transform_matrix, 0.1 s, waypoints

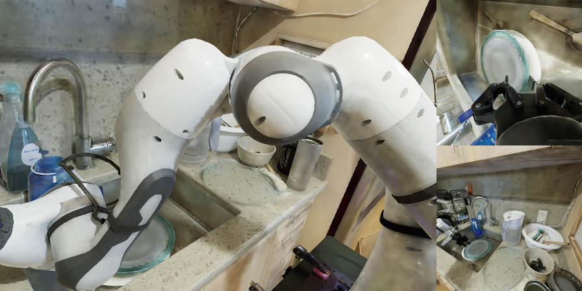R 544 285 66, 25 -60 -76, -30 70 -65, 55. Camera 40 518 661, 58 -70 -41, -71 -69 17
matrix: -0.922 -0.300 0.246 0.544 -0.388 0.700 -0.600 0.285 0.008 -0.648 -0.761 0.066; gripper: 0.055

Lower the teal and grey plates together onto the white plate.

matrix: -0.918 -0.304 0.254 0.543 -0.396 0.690 -0.606 0.285 0.009 -0.656 -0.754 0.065
